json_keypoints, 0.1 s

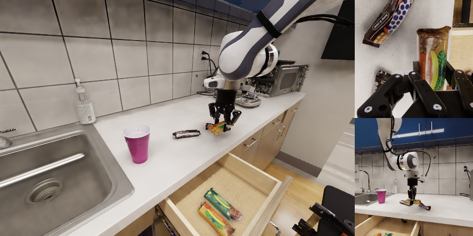R 564 -132 254, -1 -1 -100, -100 6 1, 42. Camera 302 370 541, 66 -62 -42, -68 -74 2
{"arm": {"points": [565.0, -131.0, 373.5, 595.3, -133.8, 253.4, 533.3, -130.1, 253.7]}}

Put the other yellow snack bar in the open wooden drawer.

{"arm": {"points": [561.3, -128.3, 377.5, 571.4, -128.6, 257.4, 550.0, -127.3, 257.5]}}
